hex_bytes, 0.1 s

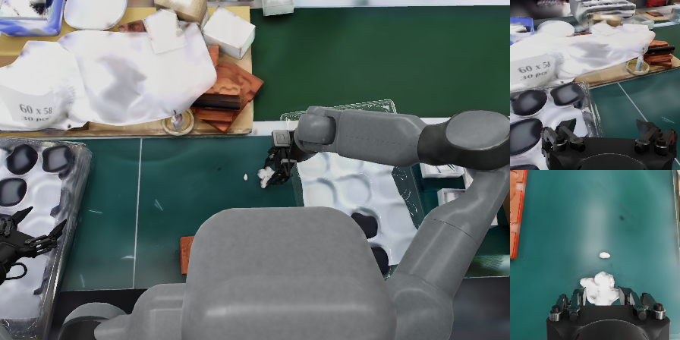R 45 1216 419, -34 94 -4, -12 0 99, 49. L -469 1068 268, 30 56 77, 94 -2 -35, 89. Camera 1239, 1 94 34, 100 -1 0

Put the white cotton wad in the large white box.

78480E7027E47FE862D41800800800800800800000
